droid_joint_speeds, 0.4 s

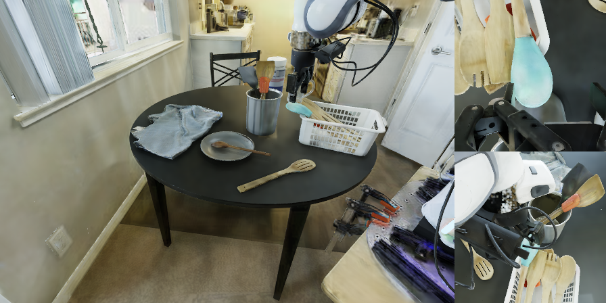R joints 23 1 -22 -135 -10 137 -3, 509 -16 190, 1 -13 -99, -20 97 -13, 81. Camera 72 645 462, 65 -51 -56, -61 -79 1

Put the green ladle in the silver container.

[0.00, 0.02, 0.01, 0.01, -0.09, 0.02, -0.05, 0.08]
